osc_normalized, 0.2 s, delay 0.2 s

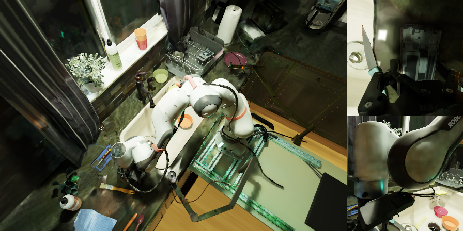R 549 -333 1, 0 0 -100, 97 23 0, 88. Camera 652 64 1182, -41 -32 -85, -62 79 0

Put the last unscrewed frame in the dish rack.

[-0.004, -0.001, 0.033, -0.004, -0.001, -0.001, -0.26]
